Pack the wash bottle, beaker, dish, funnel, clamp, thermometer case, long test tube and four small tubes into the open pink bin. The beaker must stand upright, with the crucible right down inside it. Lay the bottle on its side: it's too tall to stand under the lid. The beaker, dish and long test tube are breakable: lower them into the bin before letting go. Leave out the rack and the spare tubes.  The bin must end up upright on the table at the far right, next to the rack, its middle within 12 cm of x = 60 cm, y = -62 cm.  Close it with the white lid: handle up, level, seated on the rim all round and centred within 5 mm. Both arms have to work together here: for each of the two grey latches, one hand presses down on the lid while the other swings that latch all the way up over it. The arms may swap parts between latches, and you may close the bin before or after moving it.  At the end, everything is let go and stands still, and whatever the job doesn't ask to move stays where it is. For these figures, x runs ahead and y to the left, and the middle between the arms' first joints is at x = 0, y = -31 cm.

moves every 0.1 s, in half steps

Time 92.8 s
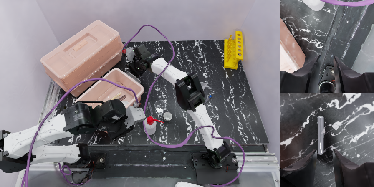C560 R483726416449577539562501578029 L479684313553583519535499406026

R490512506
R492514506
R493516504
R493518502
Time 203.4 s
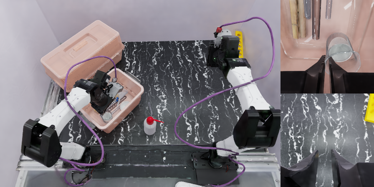C560 R579680403499559581600501500023 L449711348513597519577502436008

L510544507496506493500
L511540505496504493500
L510540503494504492500
L510542501493504494500
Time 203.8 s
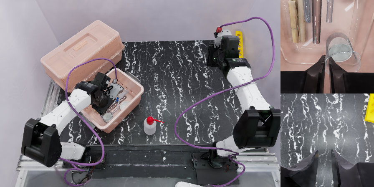C560 R579680403499559581600501500023 L449714348514597521576503435008

L511542499491504493500
L511542499491504493500
L509538498491504493500
L509534496491504495500
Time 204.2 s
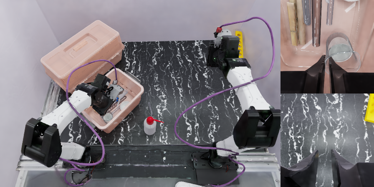C560 R579680403499559581600501500023 L449716349514597522576503435008

L509530496489502495500
L509528496489502495500
L508528494489502495500
L508526494489502495500
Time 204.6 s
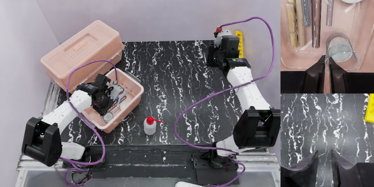C560 R579680403499559581600501500023 L449717349515597521576502435008

L506524493491502495500
L505514495495502496500
L504506499
hold
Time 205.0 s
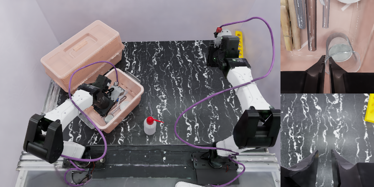C560 R579680403499559581600501500023 L450720348517597518575499434008

hold
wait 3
L498504499
L498508499
L498508499498500501515
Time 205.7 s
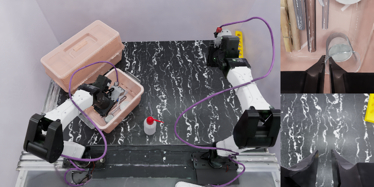C560 R579680403499559581600501500023 L450720348517597518575499434008

L498504499499500502515
L500502500500500500513
L500500500
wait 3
L500472500502498501500
L501444498502496501500
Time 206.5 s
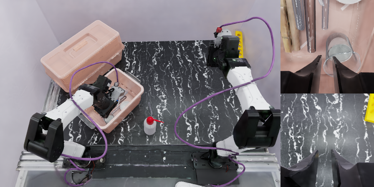C560 R579680403499559581600501500023 L450720348517597517575498434021

L512402503504492499500
L526364510509488498500
L543352508511482499500
L554358494508476502500
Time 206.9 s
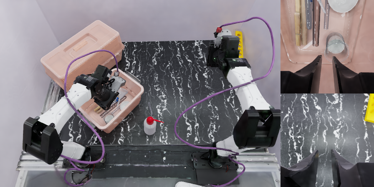C560 R579680403499559581600501500023 L455702352520595524577500436021

L551388483503472505500
L545412482500468506500
L540438484498466508500
L543446489500466508500
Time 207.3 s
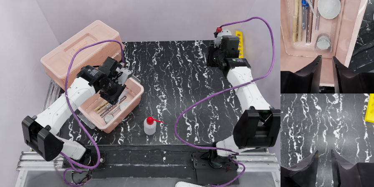C560 R579680403499559581600501500023 L465689351518594528582501443021

L552454494507464506500
L559460498509462507500
L566472500511458505500
L575480507513454506500
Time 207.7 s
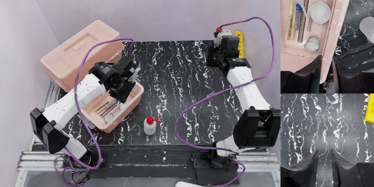C560 R579680403499559581600501500023 L477684350513594532588503453021

L552486507513460506500
L555494511515460504500
L556500514517456505500
L572504518519454505500
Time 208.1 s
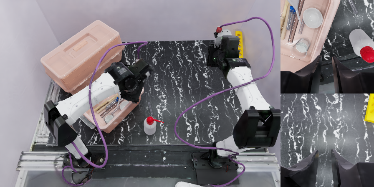C560 R579680403499559581600501500023 L487686351506593537594507467021

L576520524519454505506
L569530528519452505506
L559534533521452506505
L555538541524454505505
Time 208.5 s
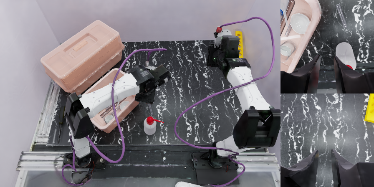C560 R579680403499559581600501500023 L499694354496591540598511485027

L551544541524456505500
L543546539524458505500
L540548541524460505500
L538546542524464503500
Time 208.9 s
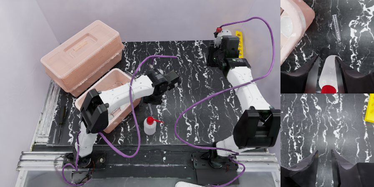C560 R579680403499559581600501500023 L505705358484589542599516502031

L531546538524468503500
L524542532522472502500
L520530526522476502500
L517522521521482500500
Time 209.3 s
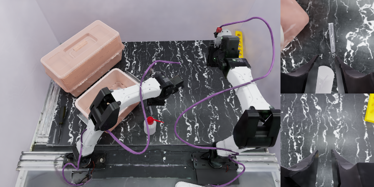C560 R579680403499559581600501500023 L508714361477588543597518514031

L513516518521486500500
L510512515518488501500
L503514511515490504500
L498520508512490508500
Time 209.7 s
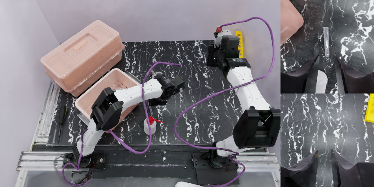C560 R579680403499559581600501500023 L510717363477587545597515520031

L496522507512492508500
L494520507512492508500
L495520505512494508500
L496514505512494508500
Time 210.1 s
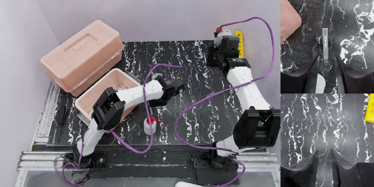C560 R579680403499559581600501500023 L509720363476586545596515522031

L496508505510496507500
L495502505510496507500
L495500505510498507500
L495500505510498509500
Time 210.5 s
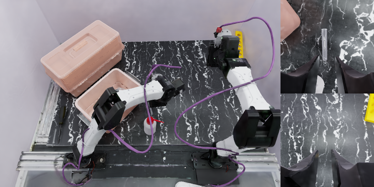C560 R579680403499559581600501500023 L510721364476586545596515523031

L493500504510498509500
L493500502508498509500
L494496500507498506500
L496494501
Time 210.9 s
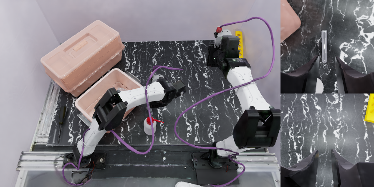C560 R579680403499559581600501500023 L510721364474584548596516524031

L498494501
L498496501
hold
hold
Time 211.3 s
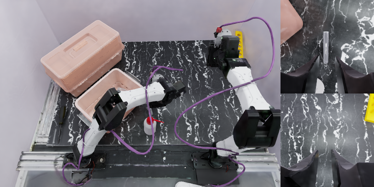C560 R579680403499559581600501500023 L509721364472583549595517525031

hold
L504498501
L504498501
hold
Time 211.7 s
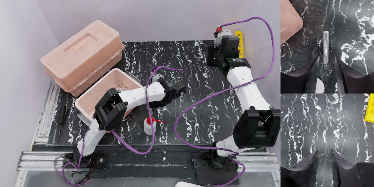C560 R579680403499559581600501500023 L509721364472583549595517525031

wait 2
L502504501
L499512502
L499516502
L498518501
L496522499
L494528498
L492534498
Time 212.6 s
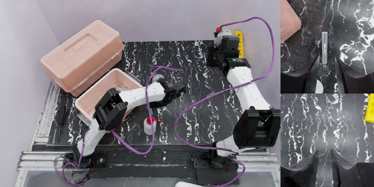C560 R579680403499559581600501500023 L509722364473583549595516525031

L494530498
L494530500
L493532502
L491536502
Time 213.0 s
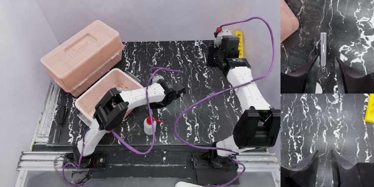C560 R579680403499559581600501500023 L510724365473583549595516525031

L489532501
L489532503
L489532503
L488534505
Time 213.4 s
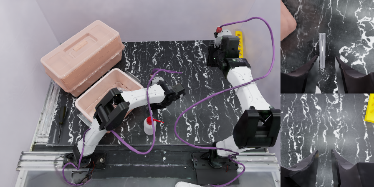C560 R579680403499559581600501500023 L510726365473583549596516525031

L488532505
L486532504
L486532506
L484534506
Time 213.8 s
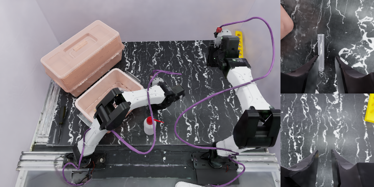C560 R579680403499559581600501500023 L510729365474583550596516525031

L486530506
L486532504
L486532504
L485534502
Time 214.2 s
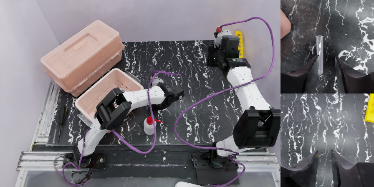C560 R579680403499559581600501500023 L510730365474583550596516525031

L500500500500500500500
hold
hold
hold
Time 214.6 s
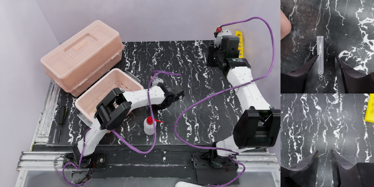C560 R579680403499559581600501500023 L510730365474583550596516524031

L500502500500500500469
L500502500500500500469
L502502501500500500480
L503510497
